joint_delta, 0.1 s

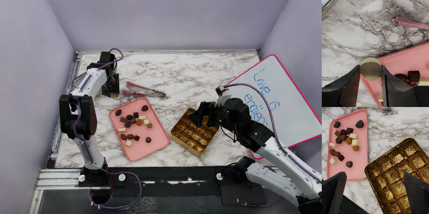R joints 38 44 40 -23 0 28, 212 -119 209, 71 55 -45, 37 -83 -43, 88. L joints -5 106 84 -48 -4 -9, 392 280 94, 34 5 -94, 9 -100 -2, 31. Camera -176 45 953, 50 0 -87, -1 -100 0

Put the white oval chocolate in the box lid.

L571651728423540593489
